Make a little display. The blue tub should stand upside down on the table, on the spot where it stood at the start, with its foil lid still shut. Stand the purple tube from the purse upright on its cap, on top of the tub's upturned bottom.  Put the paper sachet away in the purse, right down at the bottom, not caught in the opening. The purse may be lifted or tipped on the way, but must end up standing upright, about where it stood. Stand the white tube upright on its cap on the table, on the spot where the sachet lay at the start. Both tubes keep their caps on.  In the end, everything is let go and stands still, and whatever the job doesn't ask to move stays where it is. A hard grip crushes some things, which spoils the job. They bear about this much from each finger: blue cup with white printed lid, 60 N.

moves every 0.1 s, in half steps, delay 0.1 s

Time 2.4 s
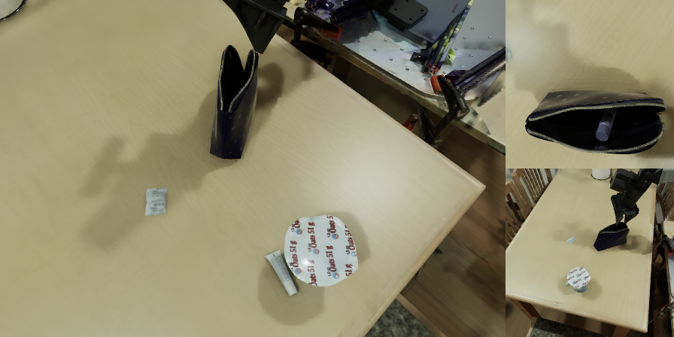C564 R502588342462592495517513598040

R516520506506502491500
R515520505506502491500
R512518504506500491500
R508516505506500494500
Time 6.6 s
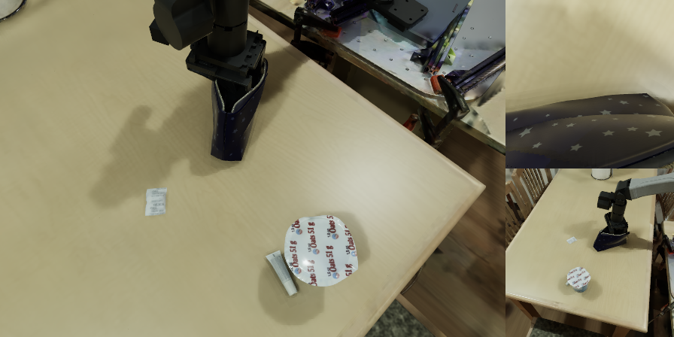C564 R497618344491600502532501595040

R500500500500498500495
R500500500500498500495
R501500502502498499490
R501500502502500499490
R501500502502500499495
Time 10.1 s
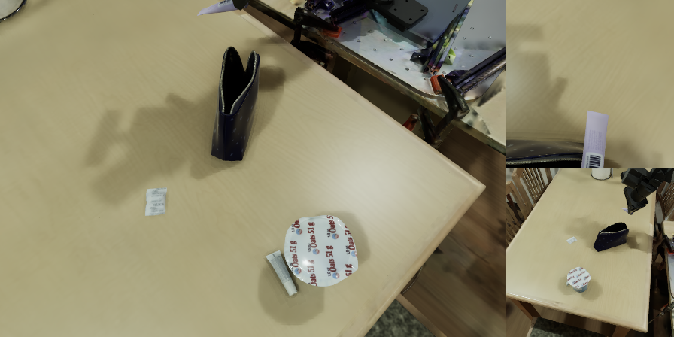C564 R491588363443582507511499599016

R443512545499472532500
R451498531497478525500
R448496526497478528500
R447500524494474532500
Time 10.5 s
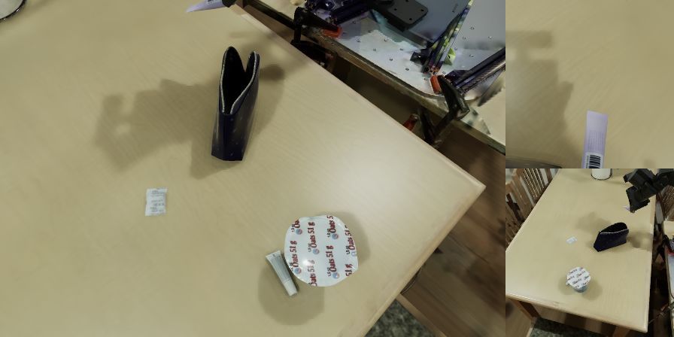C564 R486593372437578504502496600016

R451516538497472533500
R450526548499474532500
R446524542497474533500
R447520532494472535500
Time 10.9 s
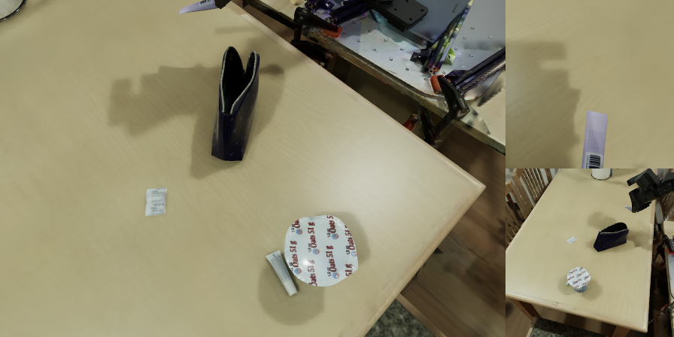C564 R483602381433574500493493599016

R451522527491474534500
R454524524489474535500
R457526525486476535500
R460530523485478533500
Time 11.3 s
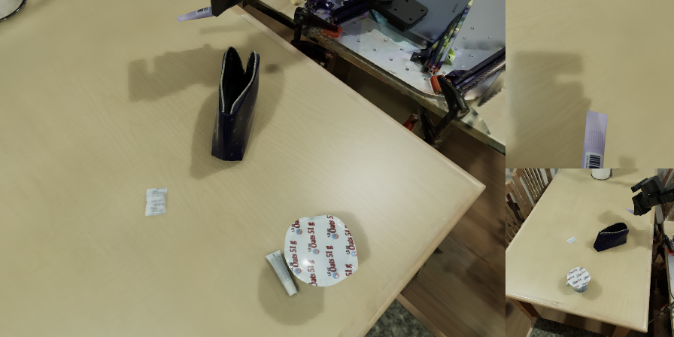C564 R480615390428569492483493598016

R462532519484480531500
R464532511485482529500
R471518502487484525500
R472508497491486523500
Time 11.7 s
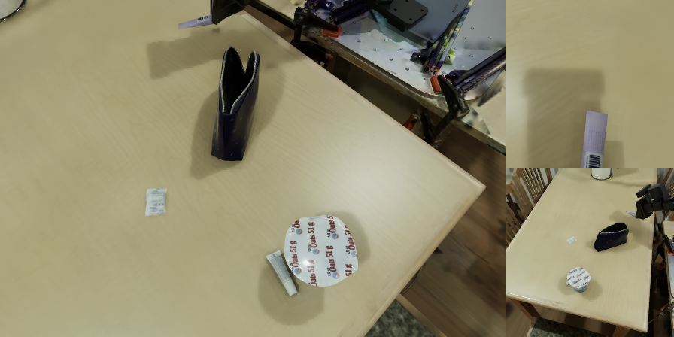C564 R478625396425565485478497597016

R472500494491490523500
R476504496491492520500
R487510501492494514500
R489504502494496513500
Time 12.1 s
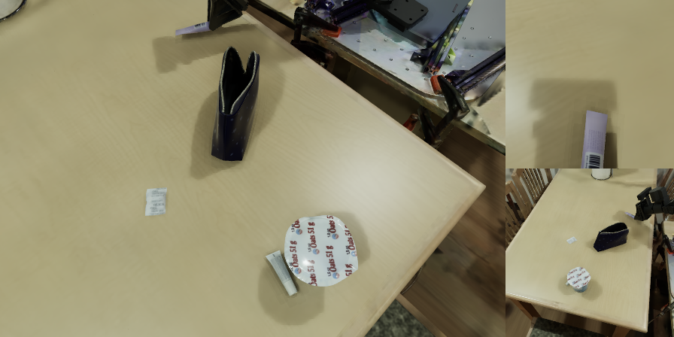C564 R476629396423561480474498597016

R489498498496496512500
R488498496496496512500
R491502496498498511500
R494506499496498509500
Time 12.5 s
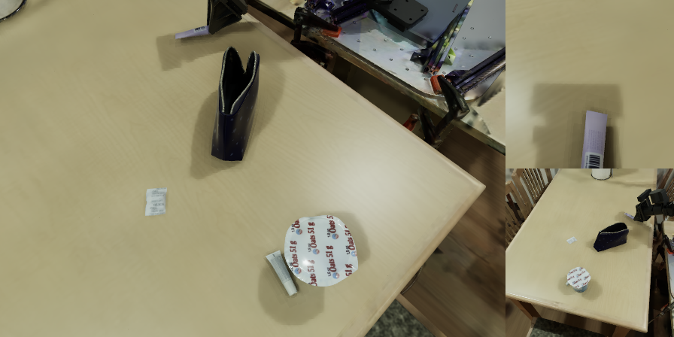C564 R475630396422559479473499596016

R496508500498500508500
R494500499498500508500
R493494500498500508500
R494490499498500508500
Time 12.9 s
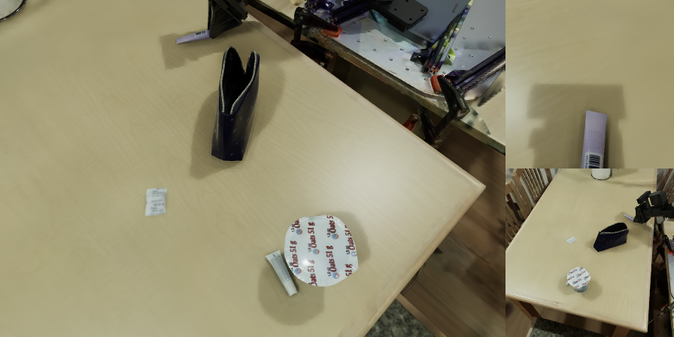C564 R475633396422559479473499596016

R496490500498500508500
R496492500497500507500
R498492501497500507500
R498494501
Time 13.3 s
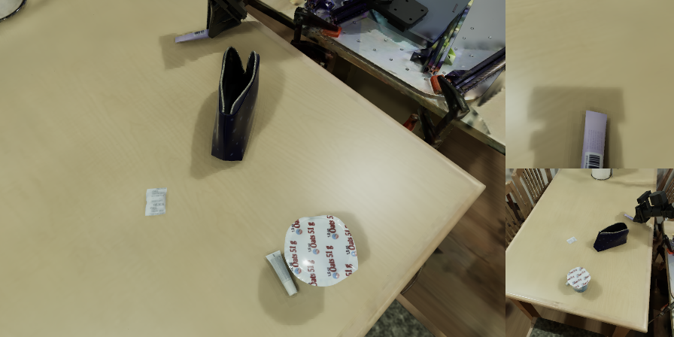C564 R475632396421558478473499596016

R498494501
R497494499
R497494499
hold
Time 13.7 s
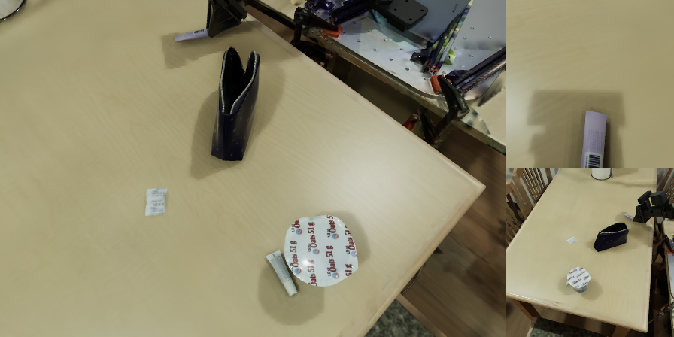C564 R474632396420556478473499596016

hold
hold
R502500499500500500534
R500498500500500500534
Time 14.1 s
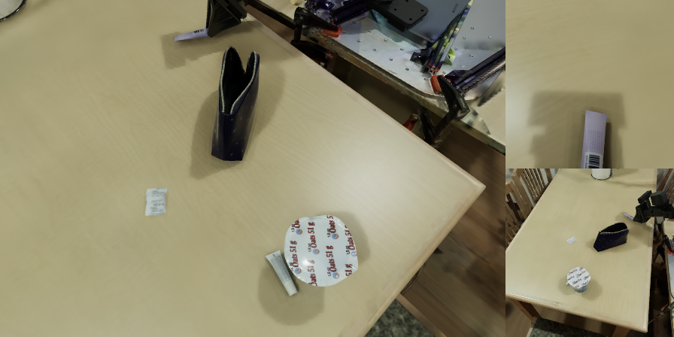C564 R474632396420556478473499596025

R500498500500500500524
hold
hold
hold
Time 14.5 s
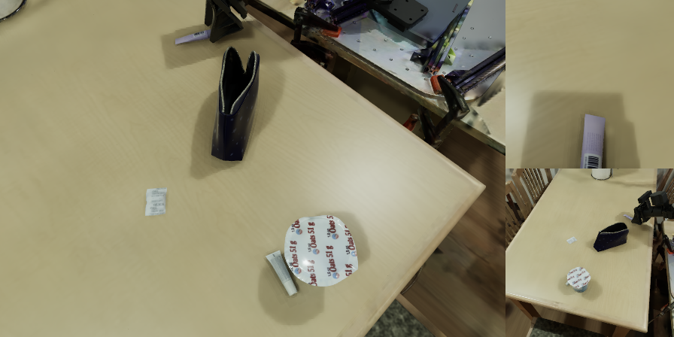C564 R474632396420556478473499596050

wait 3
R503486501
R506472501
R510448496502498499500
R512434492501494497500
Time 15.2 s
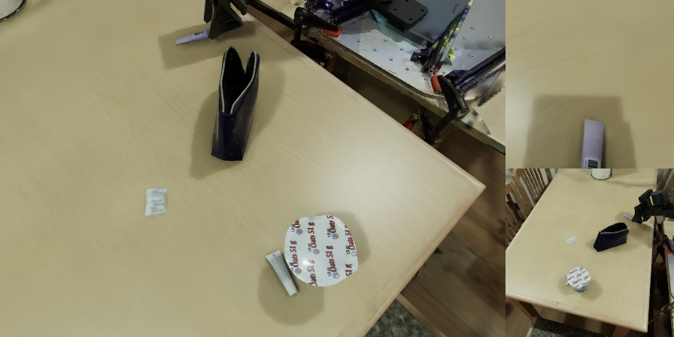C564 R474627396419554478473499596049

R500424462501480494500
R483420432502466492500
R475426409502454489500
R481436396503446486500
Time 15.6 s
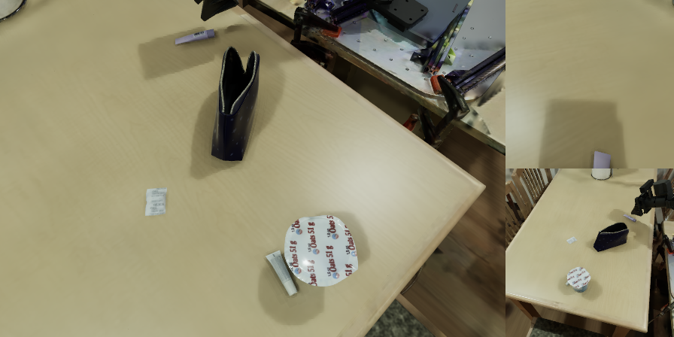C564 R471613391419551470465499594049

R490462402505446485500
R494490409505448482500
R503518430507458481500
R502526428508458483500
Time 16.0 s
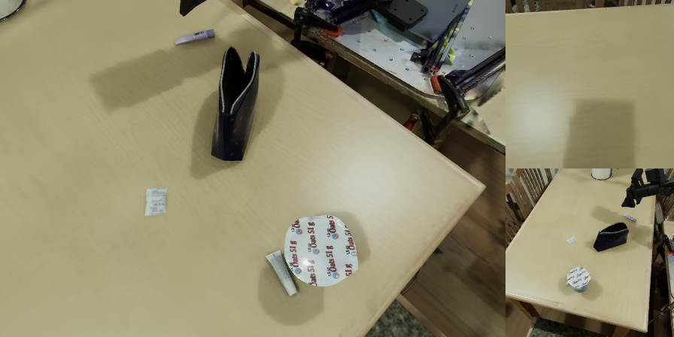C564 R464600375430551449441499581049

R496520422506456487500
R494512431504462491500
R488510425501460494500
R489516419502458496500
